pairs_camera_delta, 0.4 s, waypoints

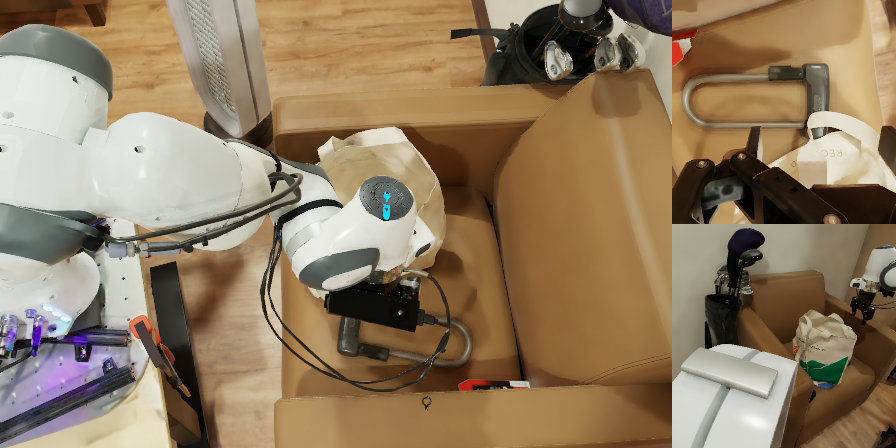R 64 135 1106, 0 50 86, -98 -19 11, 84. Camera 1112, -1 -46 -89

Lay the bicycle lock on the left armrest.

position x=-29 y=+74 z=+155 rotation rx=+6.3 ry=+0.5 rz=-2.8 grip=+1
